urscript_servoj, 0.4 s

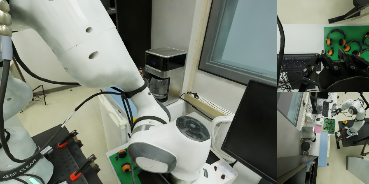R joints -50 24 -2 -129 4 154 -40, 329 -422 154, 1 1 -100, 22 98 1, 51. Camera 106 -503 697, 59 64 -50, 73 -68 -1
servoj([-0.8718, 0.4212, -0.0353, -2.2587, 0.0613, 2.6796, -0.7029])
rq_move(108)

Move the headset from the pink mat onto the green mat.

servoj([-0.8522, 0.3919, -0.0540, -2.2830, 0.0519, 2.6648, -0.6940])
